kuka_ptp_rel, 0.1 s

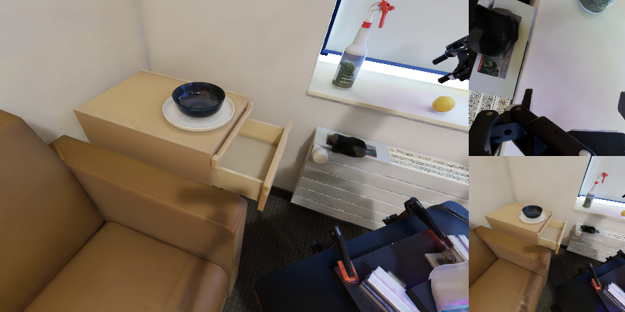R joints -50 42 -3 -85 44 122 36, 540 -501 189, 50 29 -82, 81 -49 32, 89. Camera 58 423 487, 66 -27 -70, -33 -94 6

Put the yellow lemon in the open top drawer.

PTP_REL {A1 1.52, A2 0.55, A3 -1.88, A4 0.66, A5 -3.90, A6 0.90, A7 -0.55}
GRIP(89.6)
